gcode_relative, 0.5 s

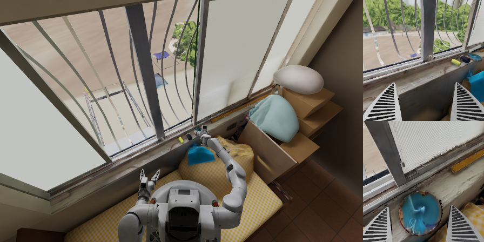R 787 -152 444, 74 4 -67, -2 -100 -9, 118. L 336 258 536, 92 1 -38, 1 -100 1, 119. Camera -104 -6 1675, 64 3 -77, 4 -100 -1

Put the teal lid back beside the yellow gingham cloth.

T1 G91 G1 X5.1 Y1.1 Z-20.1 A0.0 B0.0 C0.0 S120.0
